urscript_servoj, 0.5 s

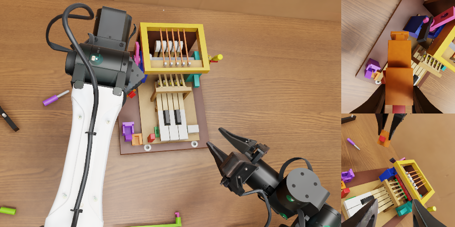R joints 42 48 37 -9 2 -41, 250 -39 277, 73 60 -31, 64 -45 63, 39. L joints -9 102 104 -74 12 -50, 385 152 236, 25 -25 -94, 57 -74 35, 27. Camera 140 206 860, 27 -23 -93, -6 -97 23
servoj([0.7277, 0.8380, 0.6526, -0.1565, 0.0344, -0.7094]) # right
rq_move(151) # right
servoj([-0.1560, 1.7879, 1.8160, -1.2960, 0.2048, -0.8661]) # left
rq_move(183) # left

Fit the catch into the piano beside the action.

servoj([0.7499, 0.9187, 0.5666, 0.1298, 0.1404, -0.5975]) # right
rq_move(149) # right
servoj([-0.3253, 1.7204, 1.8220, -1.3239, 0.6658, -1.0528]) # left
rq_move(255) # left
